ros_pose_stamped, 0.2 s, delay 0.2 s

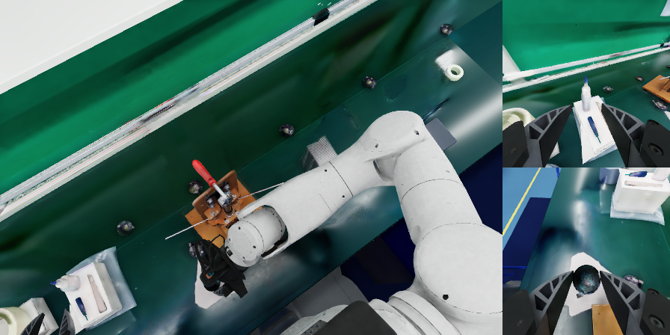R 219 77 73, -5 57 -82, 100 7 -1, 42. L 343 391 169, 79 -37 -49, -43 -90 0, 58. Camera 148 12 975, 28 -19 -94, -57 -82 0
right_pose: {position: {x: 0.2191, y: 0.0770, z: 0.0729}, orientation: {x: -0.652, y: -0.696, z: -0.203, w: 0.223}}
right_gripper: {position: 0.0420}
left_pose: {position: {x: 0.3428, y: 0.3912, z: 0.1688}, orientation: {x: 0.843, y: -0.190, z: 0.491, w: 0.110}}
left_gripper: {position: 0.0577}

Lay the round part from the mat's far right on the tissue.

right_pose: {position: {x: 0.2205, y: 0.0770, z: 0.0179}, orientation: {x: -0.652, y: -0.696, z: -0.203, w: 0.222}}
right_gripper: {position: 0.0313}
left_pose: {position: {x: 0.3427, y: 0.3915, z: 0.1688}, orientation: {x: 0.843, y: -0.190, z: 0.491, w: 0.110}}
left_gripper: {position: 0.0585}
